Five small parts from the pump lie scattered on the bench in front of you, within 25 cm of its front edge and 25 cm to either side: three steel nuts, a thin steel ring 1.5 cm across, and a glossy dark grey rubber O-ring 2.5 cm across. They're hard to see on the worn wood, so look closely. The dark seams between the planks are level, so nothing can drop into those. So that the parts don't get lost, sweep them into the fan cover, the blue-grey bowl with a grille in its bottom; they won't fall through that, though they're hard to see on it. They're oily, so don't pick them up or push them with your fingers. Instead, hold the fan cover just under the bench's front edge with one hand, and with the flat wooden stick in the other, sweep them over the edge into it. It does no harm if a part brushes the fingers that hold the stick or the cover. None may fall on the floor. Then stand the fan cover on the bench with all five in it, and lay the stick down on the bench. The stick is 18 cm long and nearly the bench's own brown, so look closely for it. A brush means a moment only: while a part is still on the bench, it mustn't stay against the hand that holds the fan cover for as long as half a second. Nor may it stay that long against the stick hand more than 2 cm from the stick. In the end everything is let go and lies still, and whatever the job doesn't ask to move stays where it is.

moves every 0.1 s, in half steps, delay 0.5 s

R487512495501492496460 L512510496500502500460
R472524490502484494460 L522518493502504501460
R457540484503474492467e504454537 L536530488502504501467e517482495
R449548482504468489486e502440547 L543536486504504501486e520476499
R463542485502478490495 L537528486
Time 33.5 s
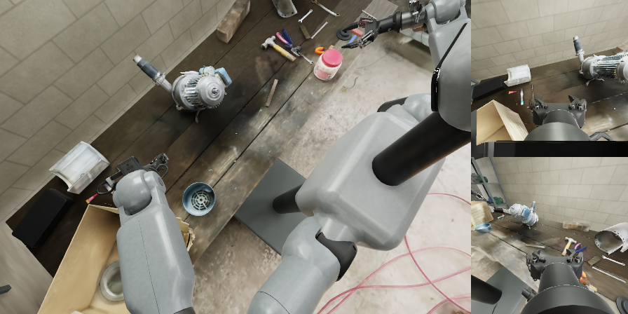C573 R612675437418556514516499599085e696653341 L423674300465581547582502557085e489580193

R460538486503476491500 L537530486501506498500
R453544483503470491500e487458555 L540530489504506501500e511500487
R459536485501476492500e489454549 L536528489e508494495
R460542486502478490500 L537530486500506500500
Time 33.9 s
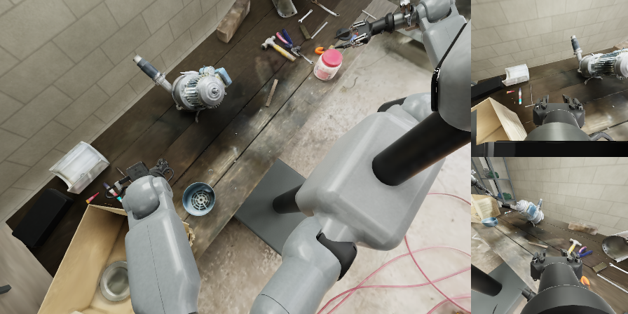C573 R604682434420559502498495600047e696648347 L429680298465579550583502555047e491579191

R455548484504472489500 L539530486502506501500
R460536486503476491500 L538528488
R460536486503476491500e472466554 L536528489502504501500
R455546484504472489500e464460564 L538532488504506501500
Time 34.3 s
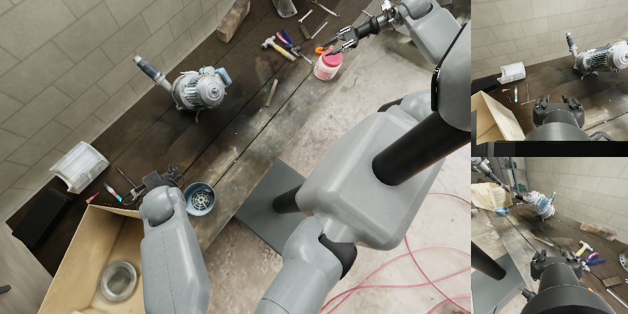C573 R597688431423563491483493598047e694642355 L436685296467579552585500553047e493579189

R461538484503476491500 L536530488
R459538483503476491500 L536526489503504499500
R454546486503472491500 L538530488504506501500
R459536485503476492500 L536528488
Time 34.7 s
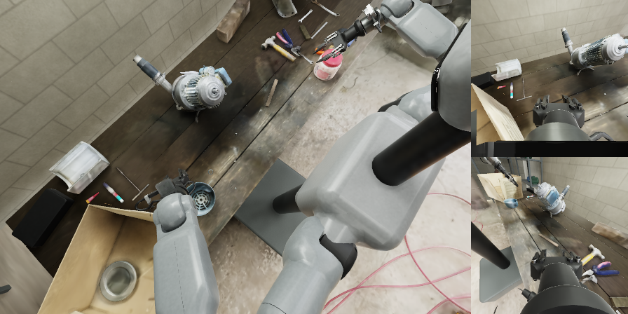C573 R588696428430569479463491593047e689636366 L443691293468577555587501549047e494581186

R459538485503476491500 L536526488502504501500
R454546486506470489500 L538530488504506501500
R460536486503476491500 L536530488
R459536485503476491500 L534528487502504501500
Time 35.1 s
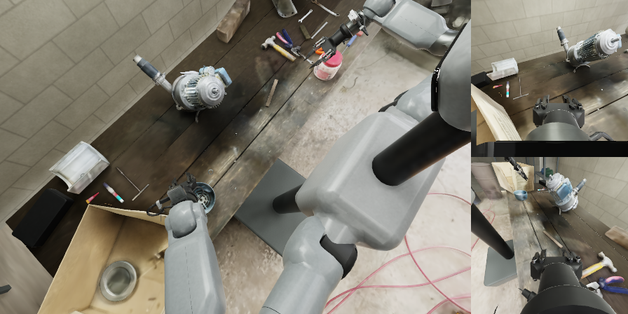C573 R581703426438573470449491585047e683632375 L449696291469576558588500547047e495583183

R455546484505470491500 L541530487504506501500
R459538485503476492500 L536528488
R459538485503476491500 L534528489502502501500
R454546486506472489500 L541532487504504501500
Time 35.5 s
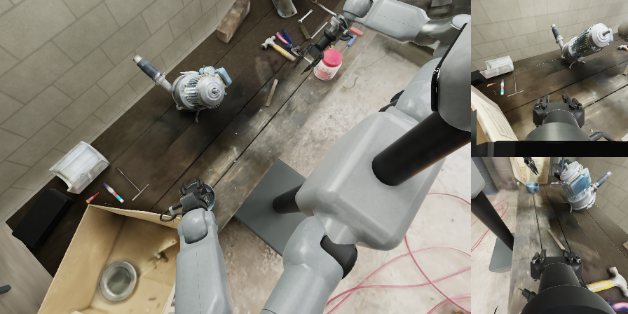C573 R573710423448577462434492575047e672629386 L456701289471575559590500544047e495584182

R459536483503476491500 L541530487
R463532485503478492500 L532526488501504498500
R468534488503478492500 L529524491
R469532487503480492500 L529526489500502500500
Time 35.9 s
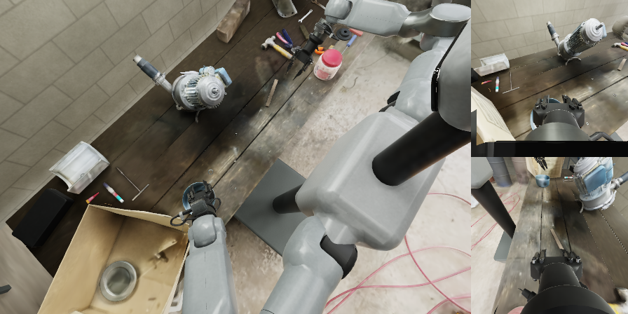C573 R566717421459581457422494562047e660627395 L461706287471573562591501541047e495586181

R474528489503484492500 L524518492502502501500
R480522491502486494500 L522516493
R484518492501488496500 L515514493501502498500
R489516494501492496500 L514510497
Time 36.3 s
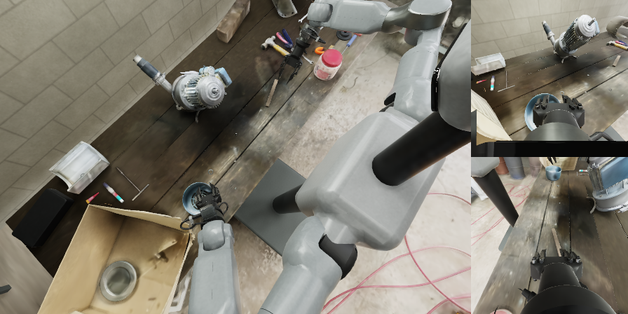C573 R557724418471584453413497548047e648626401 L469712284473572564592500538047e493588181

R493514495501494496500 L510508497
R493512495501494496500e473486505 L508508496
R493510495501494496500e472484507 L510506497502502501500
R490506498503494499500 L510506497
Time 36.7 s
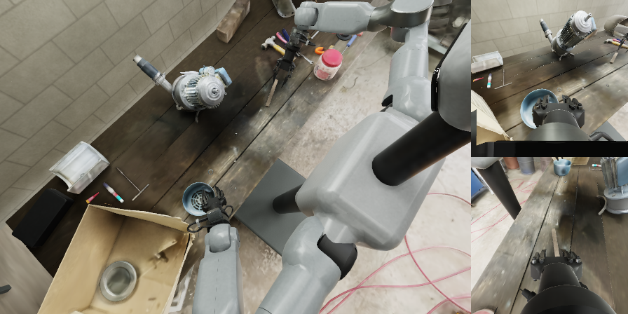C573 R553728417478585452408499540047e638626404 L473715283474572565593500537047e492590181

R487506500502494501500 L510508497
R494506500 L507506498
R498504499 L504502499
hold
